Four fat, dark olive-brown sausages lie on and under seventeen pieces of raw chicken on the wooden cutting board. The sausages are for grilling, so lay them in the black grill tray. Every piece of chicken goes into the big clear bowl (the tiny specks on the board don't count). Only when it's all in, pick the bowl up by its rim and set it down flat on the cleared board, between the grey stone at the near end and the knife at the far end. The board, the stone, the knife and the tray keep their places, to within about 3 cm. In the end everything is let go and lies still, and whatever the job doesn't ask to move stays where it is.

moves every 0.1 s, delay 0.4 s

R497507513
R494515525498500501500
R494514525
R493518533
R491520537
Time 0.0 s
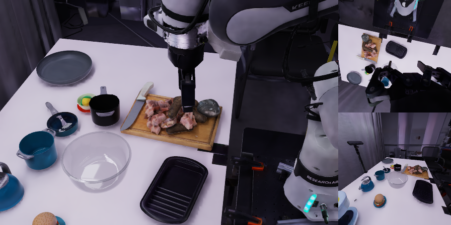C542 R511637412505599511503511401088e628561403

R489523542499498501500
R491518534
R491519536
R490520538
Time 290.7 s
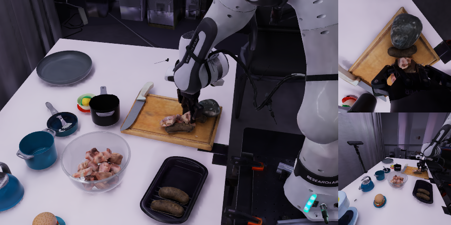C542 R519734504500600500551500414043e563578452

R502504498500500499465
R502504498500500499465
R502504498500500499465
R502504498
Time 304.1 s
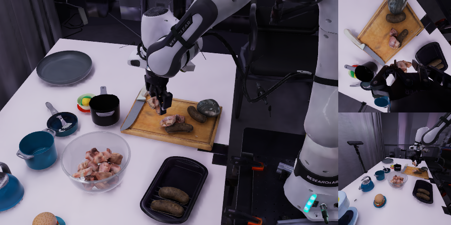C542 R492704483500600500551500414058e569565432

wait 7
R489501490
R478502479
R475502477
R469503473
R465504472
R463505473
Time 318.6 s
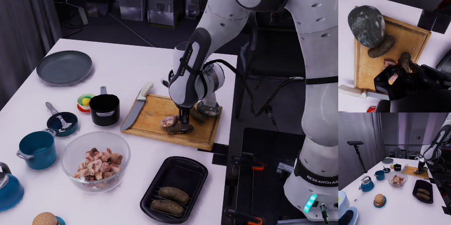C542 R515737492500600500501500400032e559577446

R498421469
R492431456
R489442447
R496460456500502497490
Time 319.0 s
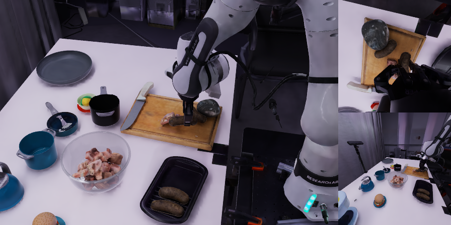C542 R516724494499600500501500400032e566570441

R504475469500503497490
R511485483500503497490
R514490491500503497490
R514491493501502497490
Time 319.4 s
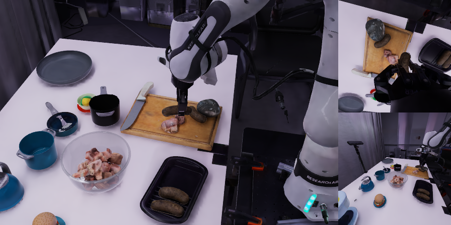C542 R509708483498600500503500400032e574563431

R513491494501502497490
R511491495
R508491496
R504494497
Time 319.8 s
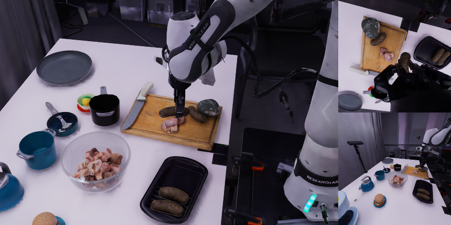C542 R509707480499600499503499400032e576561428

R501497498
hold
R498502500
R498503501
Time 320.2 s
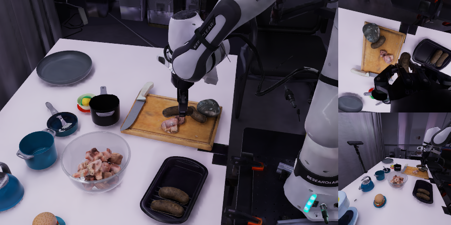C542 R512705479501600500501500400032e578560426

R498503502
R498503502
R498503502
R498503502
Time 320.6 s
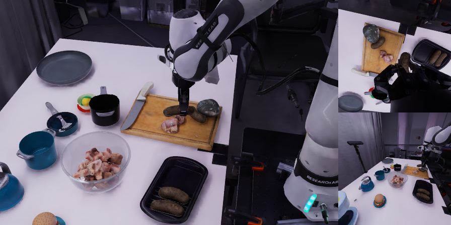C542 R512704479501600500501500400032e580560425

R498503502
R498502502
R497501502
R497500502
R498500502
R498500501
hold
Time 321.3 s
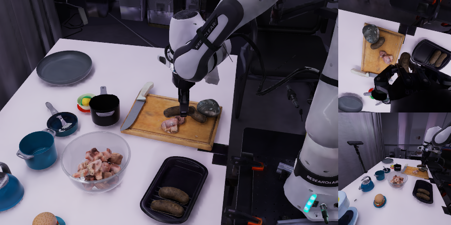C542 R512705478501600500501500400031e579560425

hold
hold
hold
R501500485500504501490
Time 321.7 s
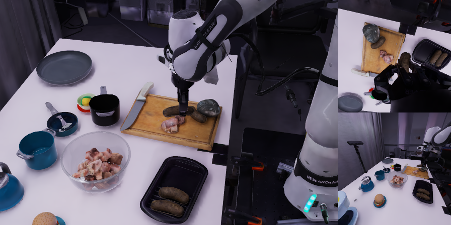C542 R512705479501600500501500400031e579560425

R501500470500508500490
R502500465500509500490
R503499457500509501490
R505498453501509502490
R506497449501510502490
R507496457501508502490
R508500458501509502490
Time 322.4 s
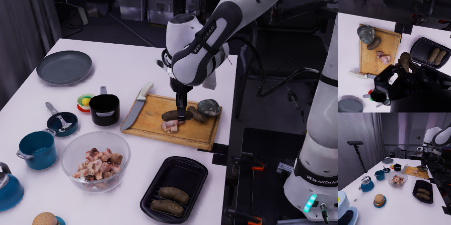C542 R511706472502600499494499400031e579560424

R508505458501509502490
R508510454501510502490
R507509462501508502490
R507514463501509502490
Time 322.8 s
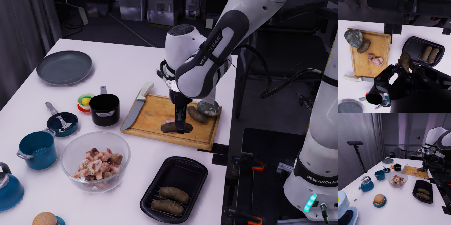C542 R511707459502600499487499401031e580559421

R507519465500510502490
R506525463500511501490
R506523469500508501490
R505530473500508500490
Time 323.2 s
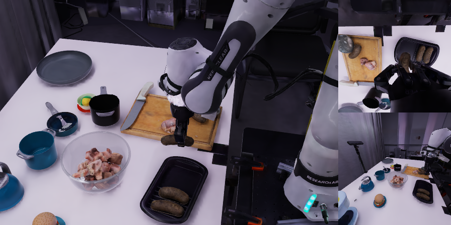C542 R511711448501600500479500402031e579559418

R504536478500508500490
R504543479500509500490
R504537483500508500490
R504541488500506500490
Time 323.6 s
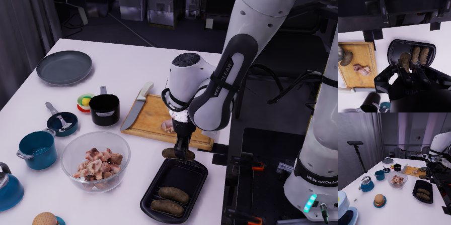C542 R512717438500600500471500404031e575560419

R502543493500504500490
R500538497
R499533499
R498521500
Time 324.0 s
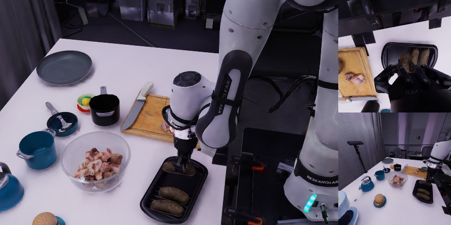C542 R513728433500600500465500406031e564565421

R498511501
R498504501500501501514
R499500501500501501510
R500499500500501501510
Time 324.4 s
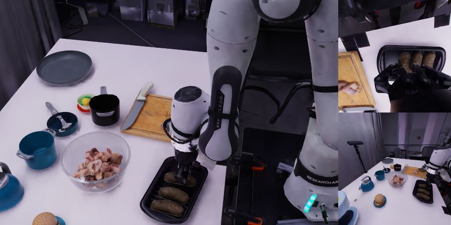C542 R513738432501600500464500407031e555570423

R501499500500501501509
hold
R502500500
R503500500
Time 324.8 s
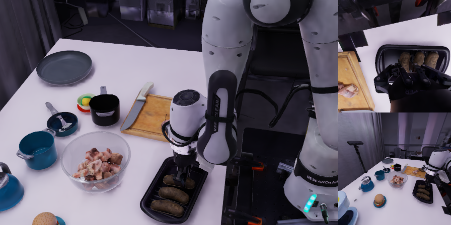C542 R512739432501600500464500407040e552572424

R503500500
R503500500
R502500500
hold
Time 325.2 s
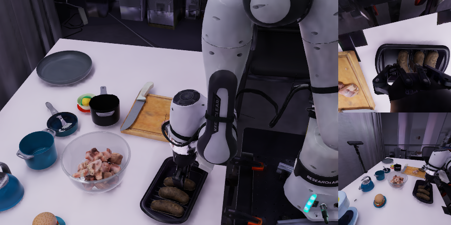C542 R512739432500600500463500407041e552572424

hold
R500484501
R500469502
R499453508500496500540
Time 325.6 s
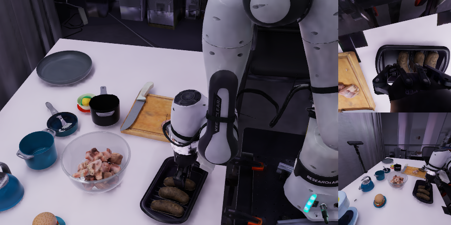C542 R513739432500600500463500407041e553572424

R500440514500492499540
R500438526500484499540
R501440536501478499535
R502451541500475499525
R501462541500474499516
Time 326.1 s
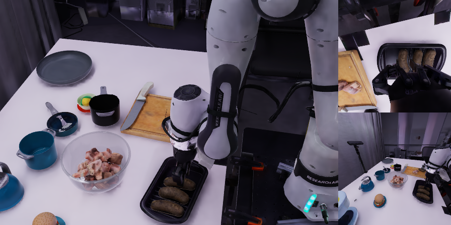C542 R511732434499600499464499407054e560568424

R499473532499478498506
R496480531498479498500
R493483533498478498500
R493485531498480498500
